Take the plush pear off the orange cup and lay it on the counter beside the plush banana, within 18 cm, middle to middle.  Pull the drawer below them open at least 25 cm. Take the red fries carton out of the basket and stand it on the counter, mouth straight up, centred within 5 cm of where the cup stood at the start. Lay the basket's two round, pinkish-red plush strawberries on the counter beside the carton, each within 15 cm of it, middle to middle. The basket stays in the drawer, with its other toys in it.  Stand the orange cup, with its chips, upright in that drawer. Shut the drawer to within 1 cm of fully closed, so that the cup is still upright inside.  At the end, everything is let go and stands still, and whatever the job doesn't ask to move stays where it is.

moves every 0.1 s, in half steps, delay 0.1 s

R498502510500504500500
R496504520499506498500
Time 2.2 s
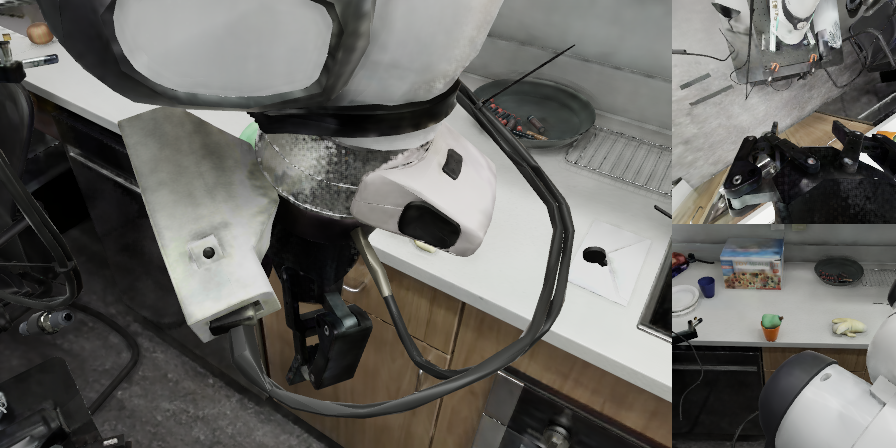C541 R489585317474596509457481588088e391508281

R491508550497516497500
R486514578496524495500
R477522613495534494500
R470528635493540492500
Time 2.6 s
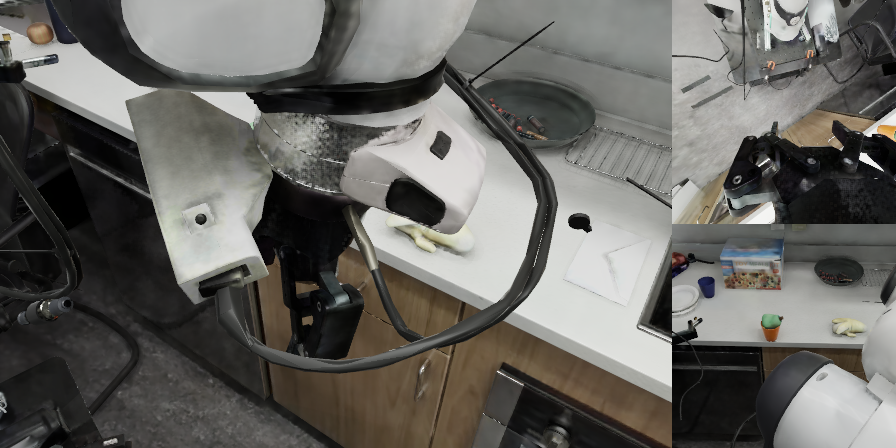C541 R488586326477597508464484592088e391508282

R465532648493546492500
R463534652491550492500
R464534651492552494500
R467534651492552494500
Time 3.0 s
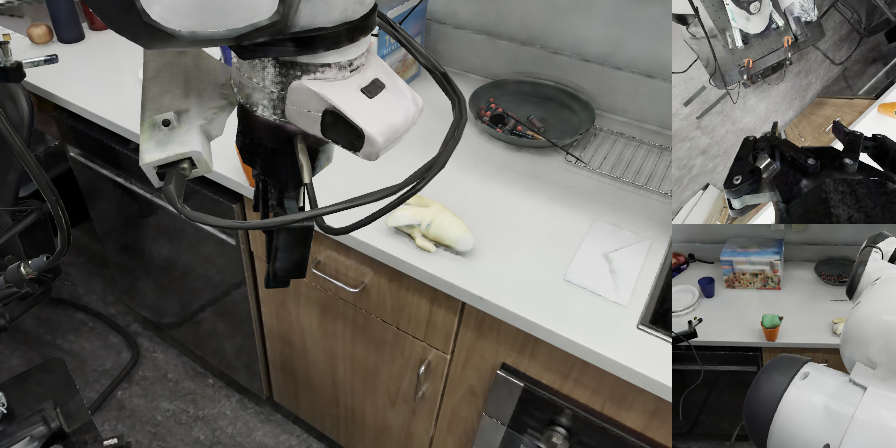C541 R484590349483598508485490598088e391508286

R469534650493552492500
R470534651493552492500
R470532651492552494500
R471530653492552494500
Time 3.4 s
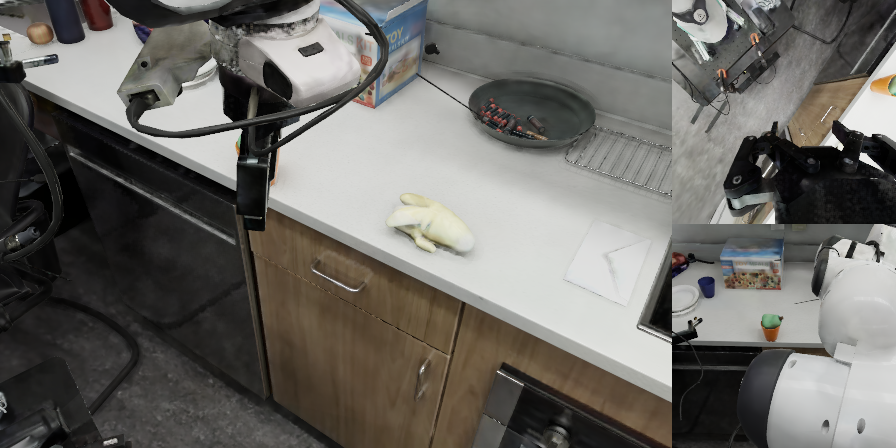C541 R479595371491599507509494599088e394507291

R476528654493552495500
R480526656492552494500
R482528656490552495500
R487530658489550494500
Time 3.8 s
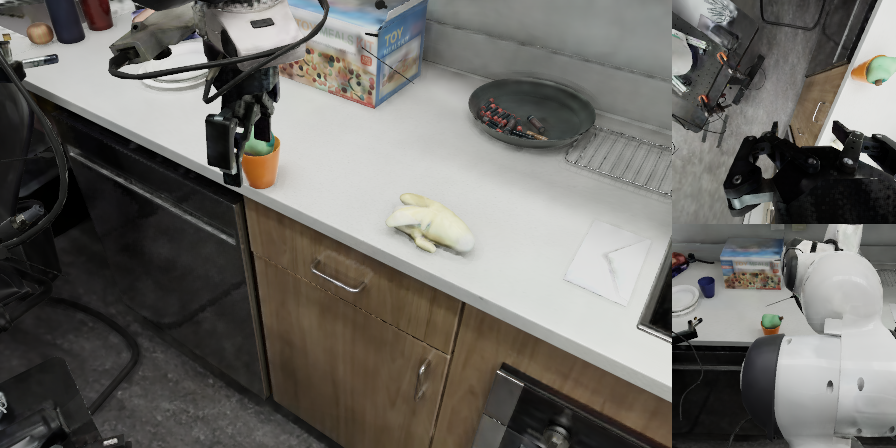C541 R473598394495600505533496594088e401508300

R488534659489548494500
R489536664490546495500
R489540667492544497500
R488544672495542497500
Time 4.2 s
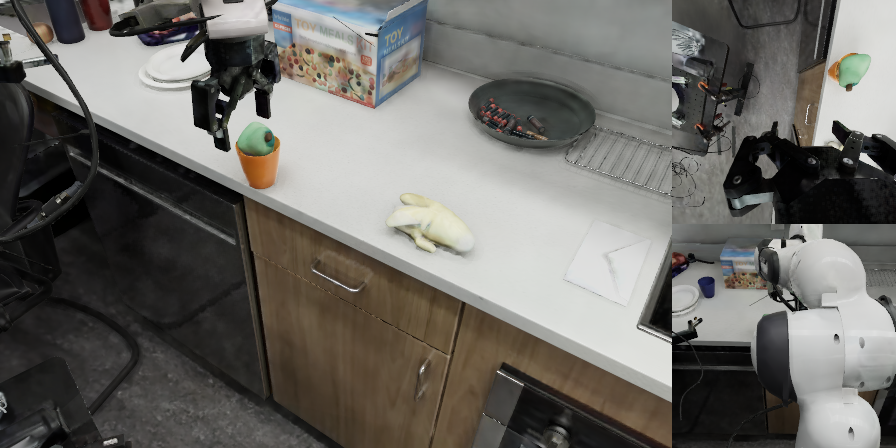C541 R468603417499600502554499584088e411512313

R489544664494536500500
R490544655496532501500
R493538629496526501500
R496532607496524501500
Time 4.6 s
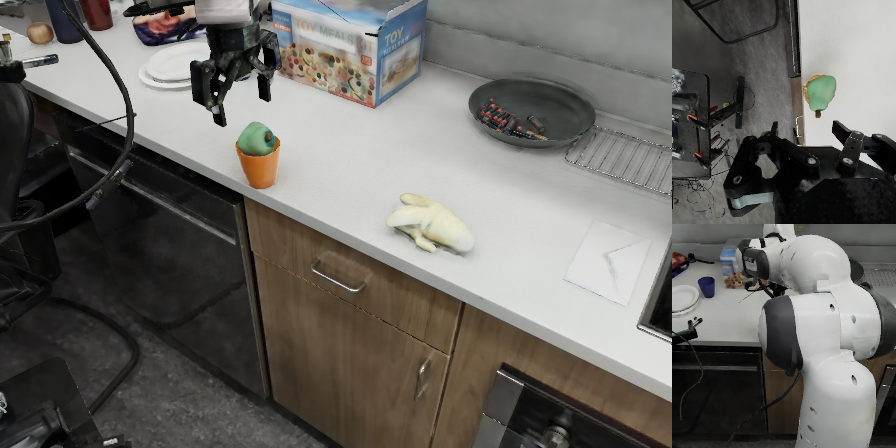C541 R465610440500600502566498575088e421519328

R502520575496518501500
R505512551494514500500
R508504527494508500500
R509500511494506500500
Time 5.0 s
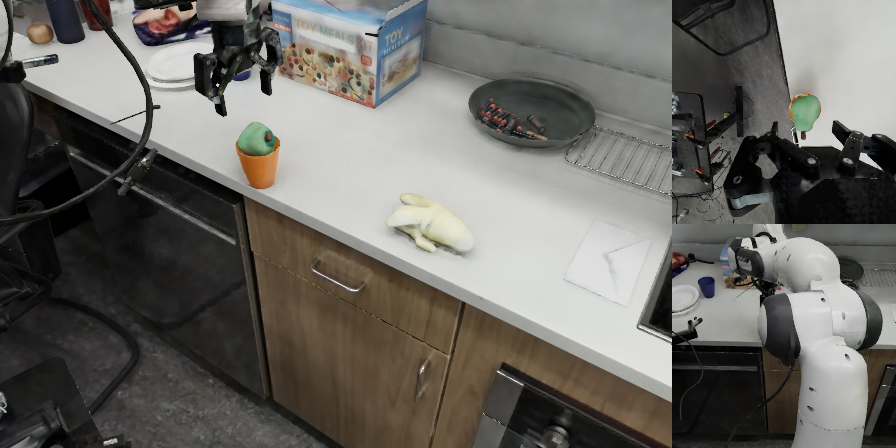C541 R464613451499600502571499570088e425526336

R508498501494504500500
R506500495494504500500
R505500493493504498500
R503502492495502497500
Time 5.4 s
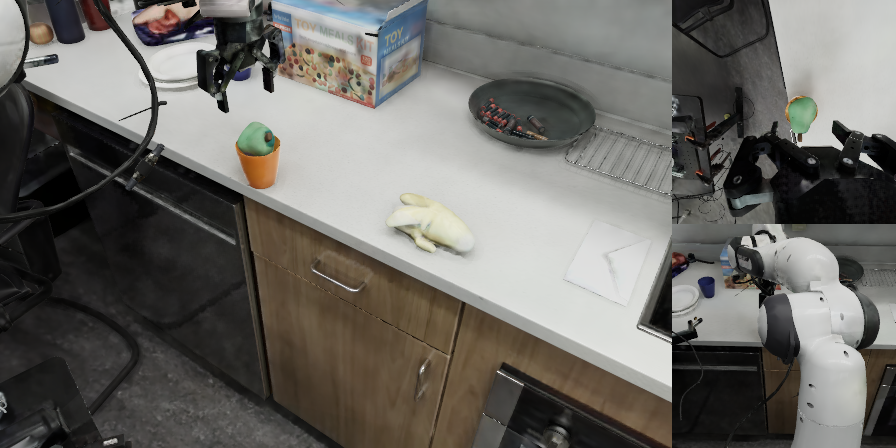C541 R464612451499600502572500570088e425527338

R503502495
R502502496
hold
hold
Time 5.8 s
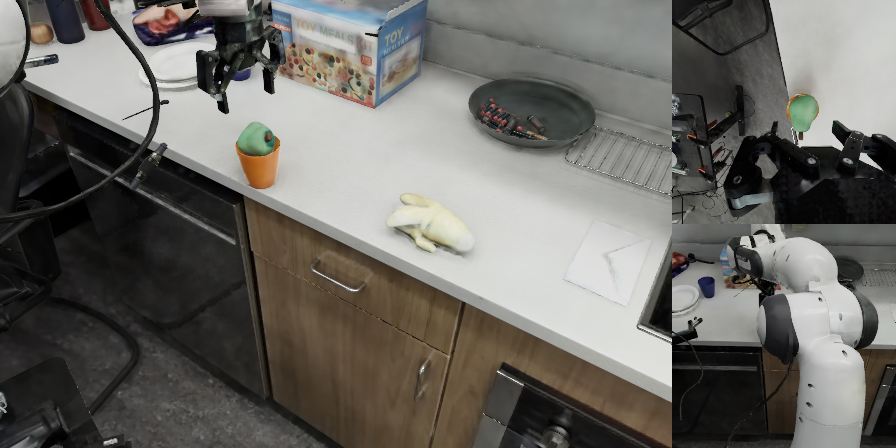C541 R464613451500600500572500569088e425527338

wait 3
R500510503501504502500
R501520507501508502500
R502550514501518502500
R501574523501524502500
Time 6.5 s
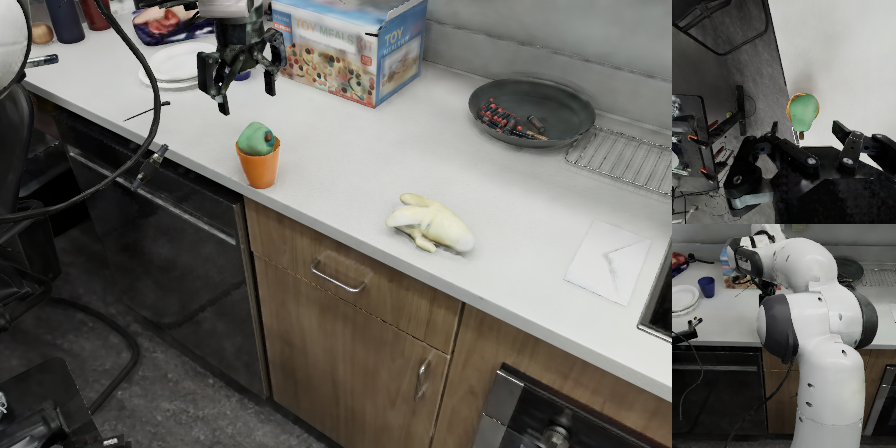C541 R465614450500600499575501567088e426528339

R501588523503520500500
R502592520503514500500
R502576514503508500500
R502556509
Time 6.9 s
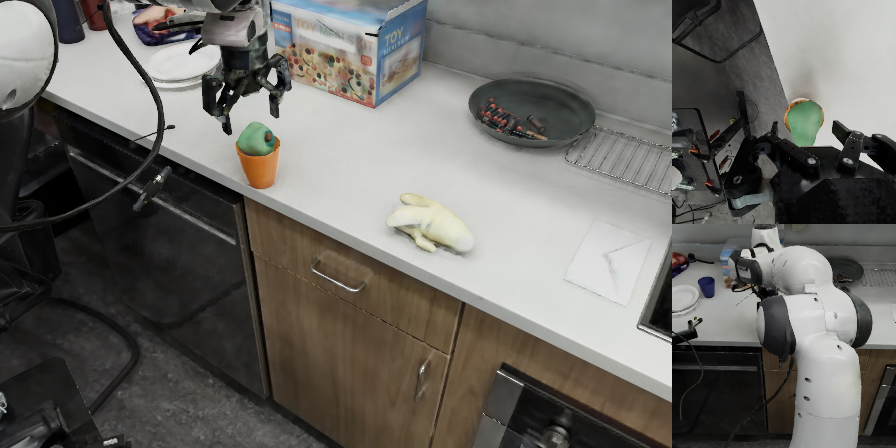C541 R465627453499600498580502560088e427532343

R501530504
R500512503
R498502501506500498460
R500500500505500496460
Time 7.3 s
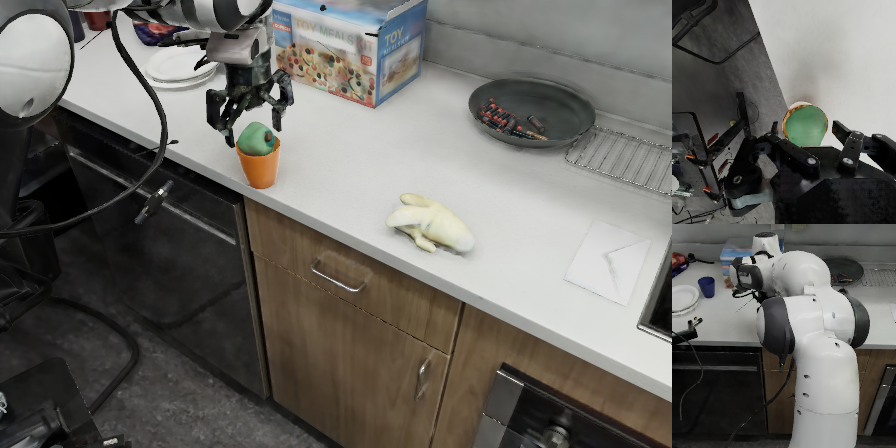C541 R465631454499600498581502559085e428534344

R499500498503500497460
R499502496503500497460
R499500493502500499460
R498500491502500499460
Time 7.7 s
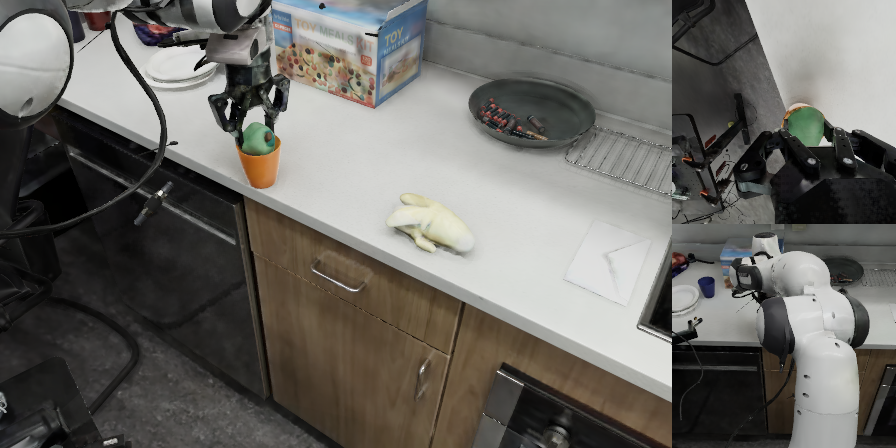C541 R465631455500600500581500559056e428534344

R498500491500500500460
R498498491500500500460
R498498494
hold
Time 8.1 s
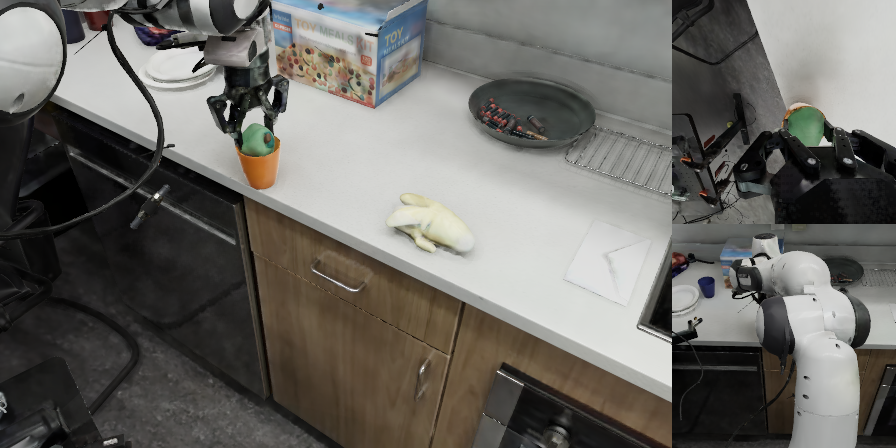C541 R465631454500600500580500559056e427533343

hold
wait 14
R500488503
R500476503
R500442503
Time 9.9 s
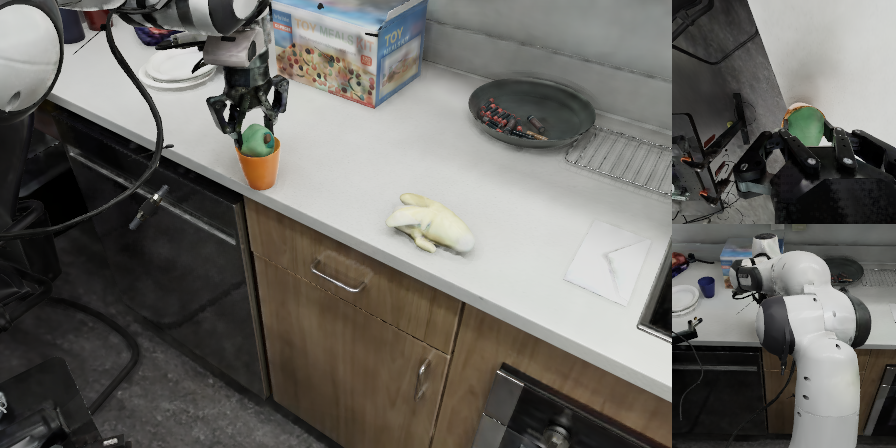C541 R465630454501600500581499559056e427532343

R497414500
R502406496500498506490
R506410495504496507490
R526444490512488514490
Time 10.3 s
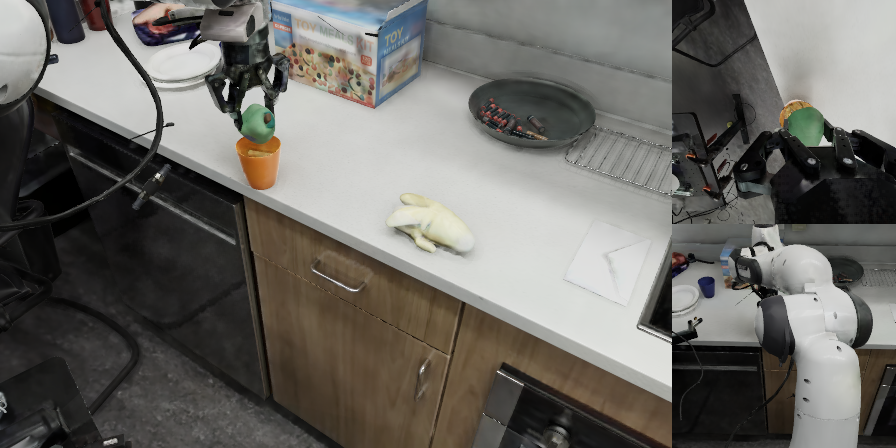C541 R466618454501600503581498558056e427530341

R546476486520482520490
R576504481532474528490
R596520480542470533490
R609528476549466534490
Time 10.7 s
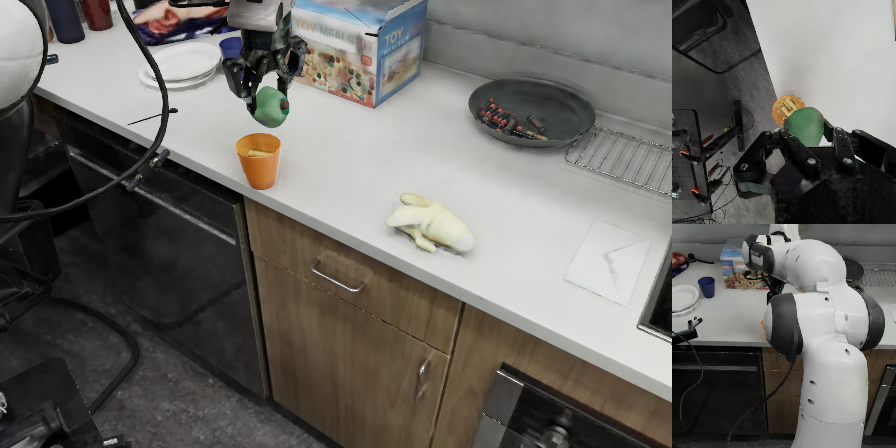C541 R476614453488598516575498566056e432529336

R611530478552464535490
R607532486554464535490
R605532496556464536490
R602540504550468533490
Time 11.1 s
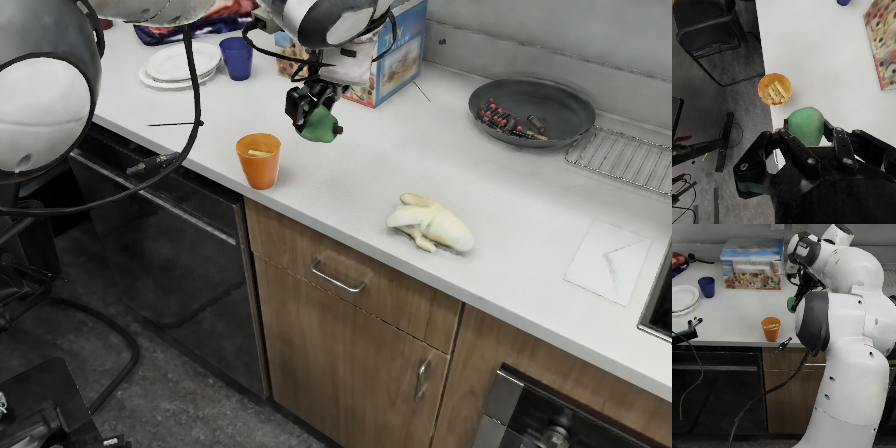C541 R494618447468588536565492576056e444534330

R599548509545470530490
R591574513533478522490
R584596514522484516490
R565604517514490509490
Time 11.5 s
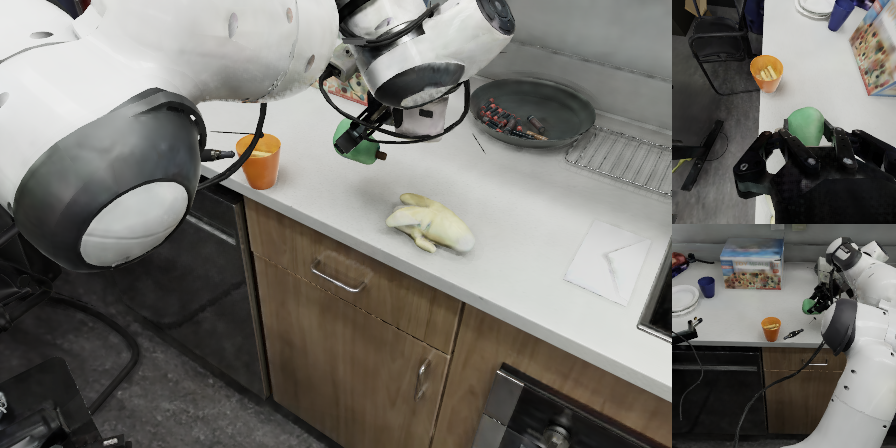C541 R509627444455576546558486580056e457547329

R547600517508492506490
R527580513505494503490
R515558511501494502490
R507536508
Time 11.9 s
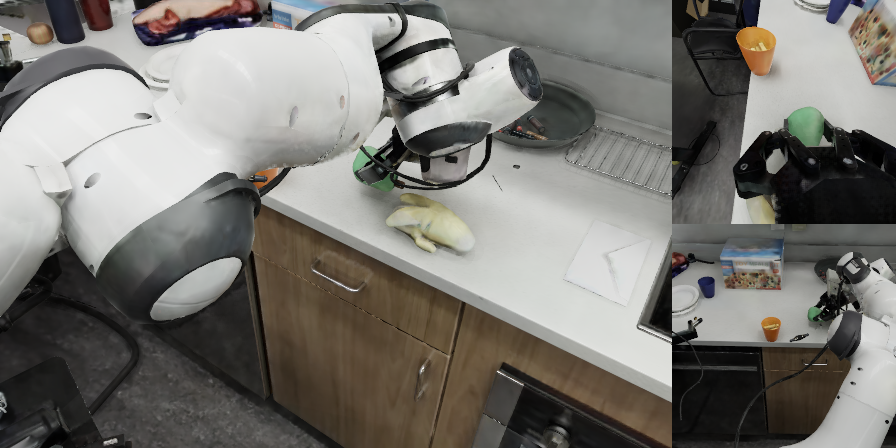C541 R514639446452573549558484580056e463559331

R502520506
R500514503497494497524
R500512500496494498524
R500514497496494498524
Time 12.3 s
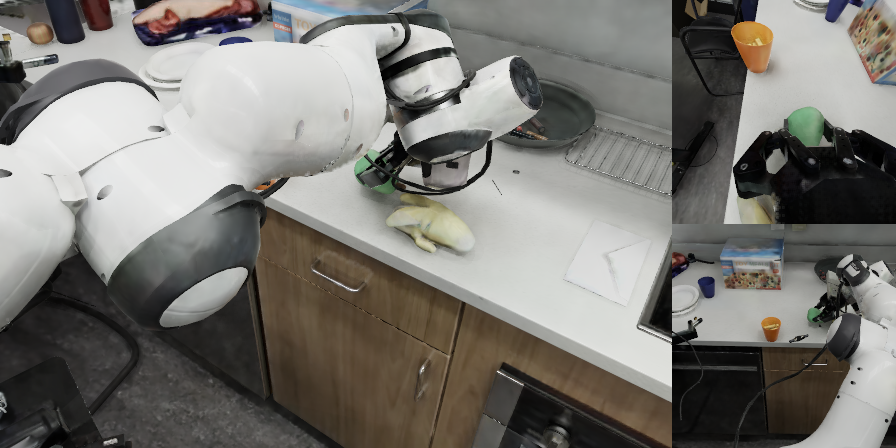C541 R515639447452572550558484580063e463561332

R500516494496494498517
R500518494496496498507
R502516496
R500510497
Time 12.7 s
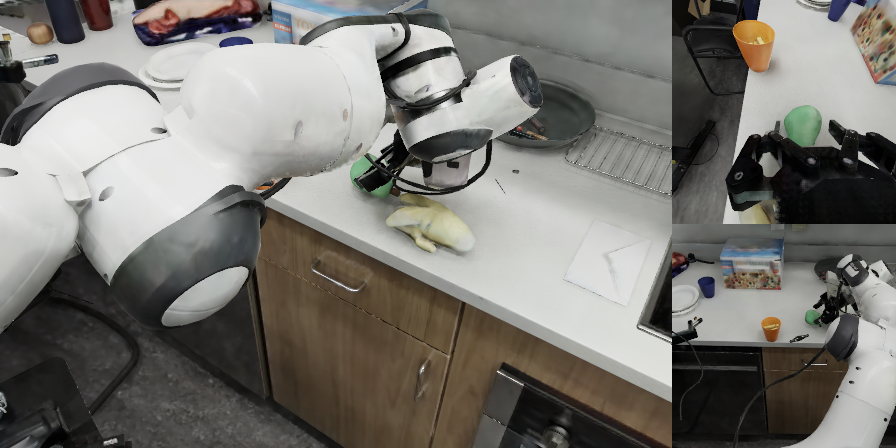C541 R514641447451573548557485581080e463563333

R502504499
hold
hold
hold
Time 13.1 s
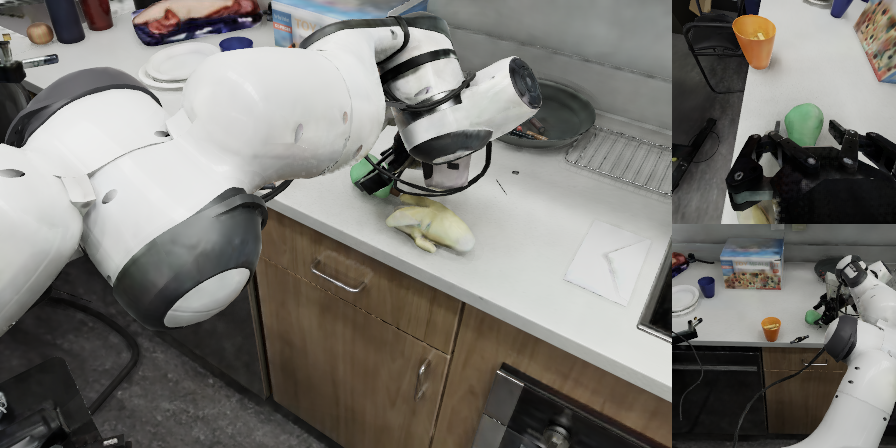C541 R515642447452574547556485581080e463563333

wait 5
R502490496
R505478493
R512450484
R520424477
R519416467500500500500
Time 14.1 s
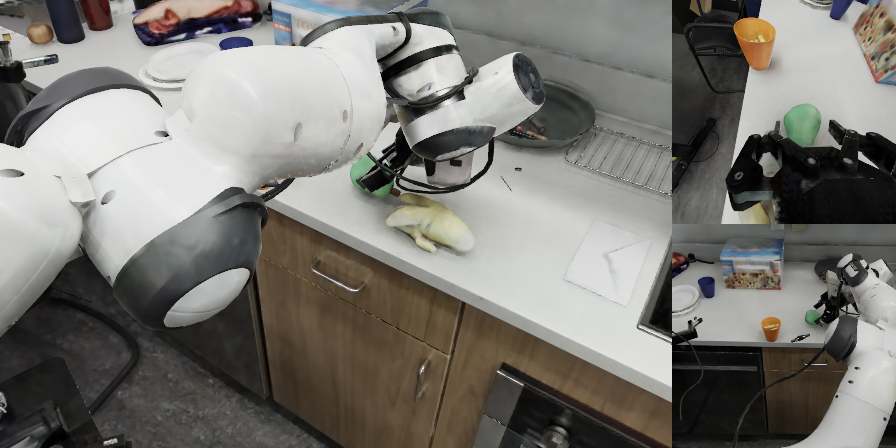C541 R516638446451574547555484582080e463562333

R514416458500502497500
R493444440502502493492
R471470422504500489492
R445492389508498482485
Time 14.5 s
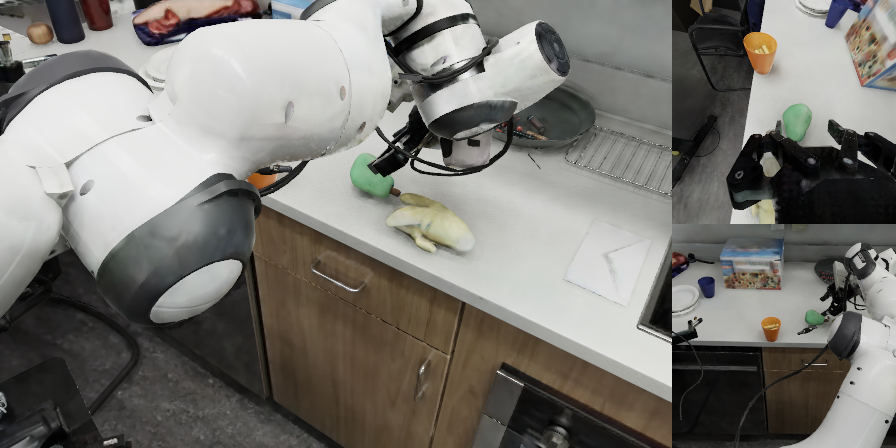C541 R519628440454575548554481582071e462554328

R424502365511496477491
R404510339513496473483
R371538313510494475490
R344596312508494482485
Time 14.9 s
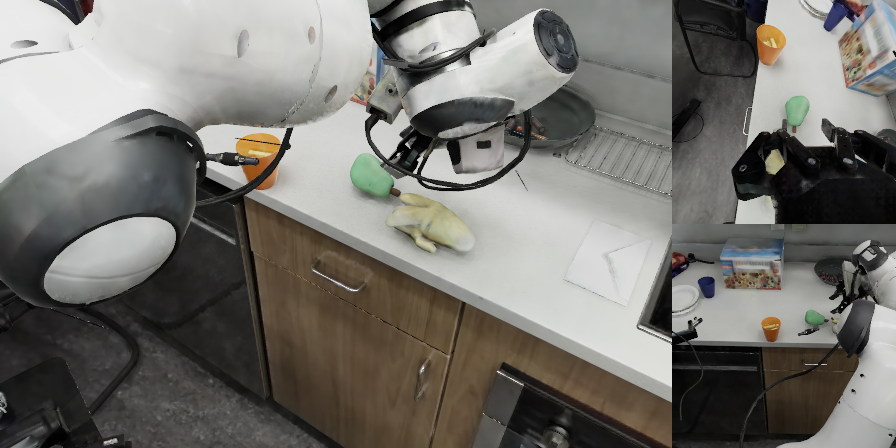C541 R523617427468575557547460579052e455537317

R331646316509494486493
R340692342516496491490
R361712369523498493495
R409696415533502489494
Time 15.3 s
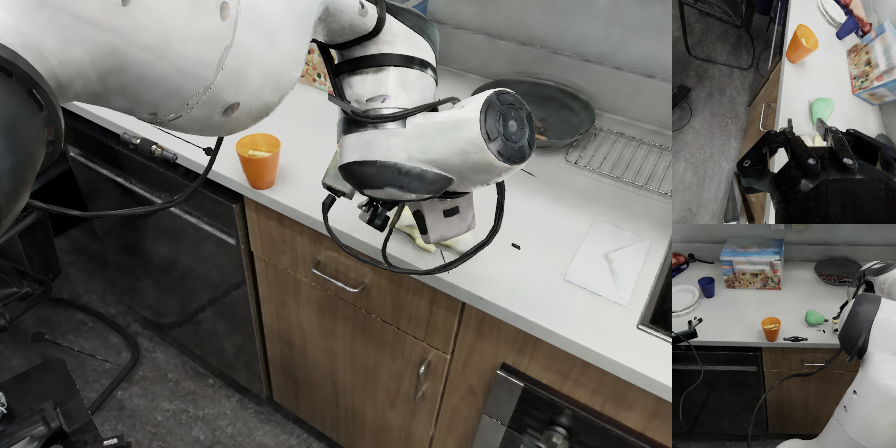C541 R507637408470570564541449575040e448527307

R458662455542504487500
R490638485545504487495
R506628500546504489500
R507612520537504491500
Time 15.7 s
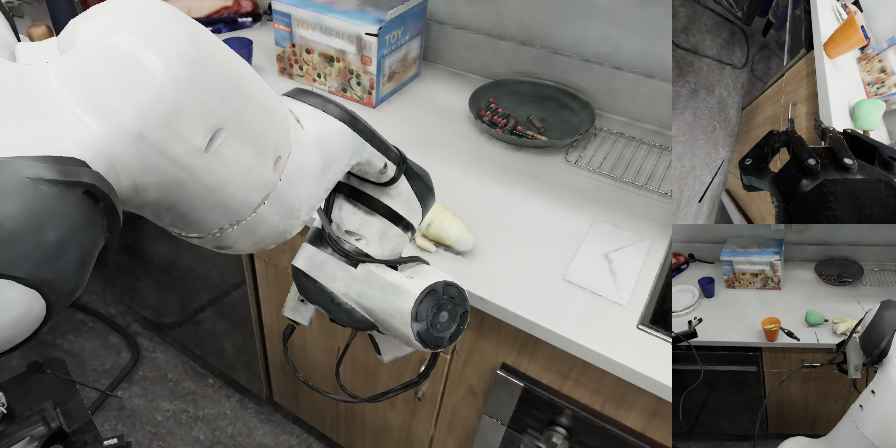C541 R500660400472558577537433564034e457534302

R510596542533506492500
R507574571522506494500
R501558592514506495500
R498542592507506496500
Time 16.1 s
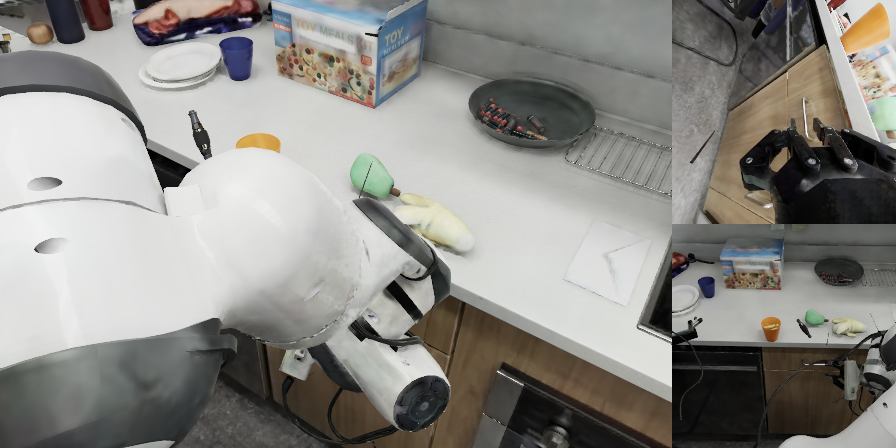C541 R499674405473547584536424554034e468548300

R497532585503506497500
R499526572500506497500
R502522560500508497500
R504518547500508497500
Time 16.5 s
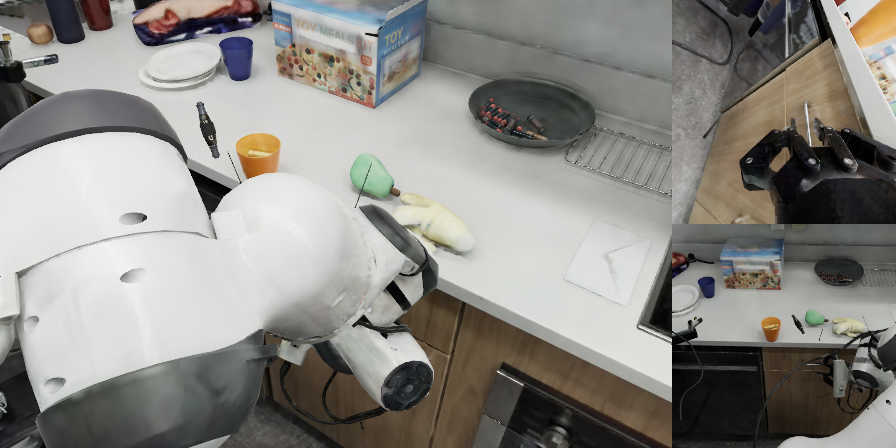C541 R497679415473547584535423554034e471555304

R505516539500508500500
R507510526500508500500
R510506518500508500500
R509502513500506500500
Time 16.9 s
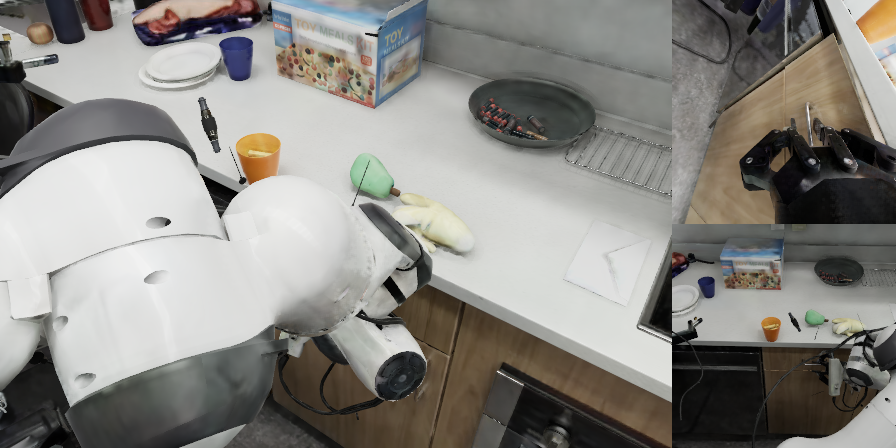C541 R496681419473546585535423553034e472558307

R509500511499506498500
R506498510499506498500
R505498509
R502498509
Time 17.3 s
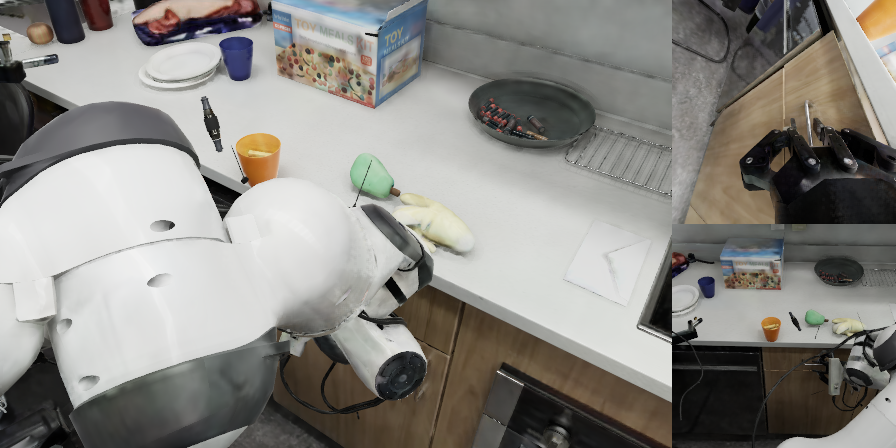C541 R497681419475547585536423553034e472558307

R501500504
hold
hold
hold
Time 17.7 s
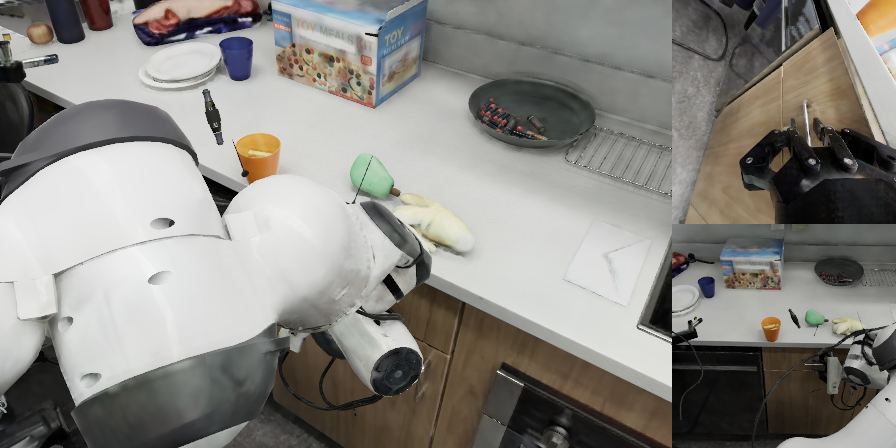C541 R497681420476547585536423553034e472558307

hold
hold
R500498500500500500465
R500498500500500500465
R500498500500500500468
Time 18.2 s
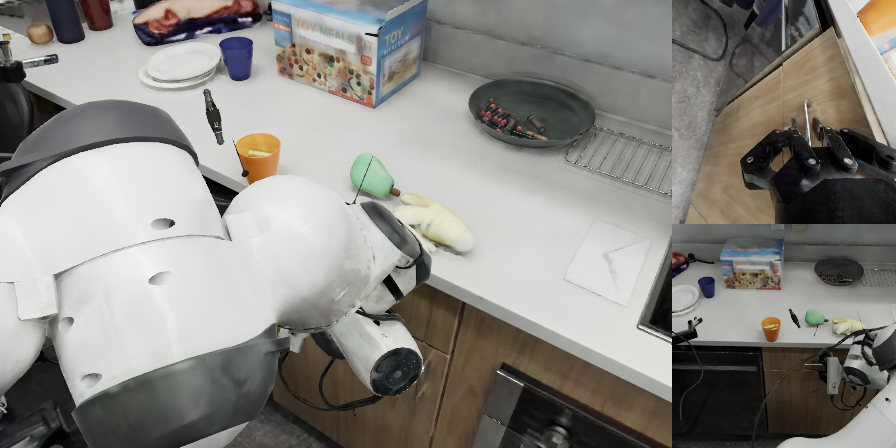C541 R497681420476547585536423553021e472558307

R500498500500500500479
R497502497500500500489
R498504494500500500491
R498504494500500500491
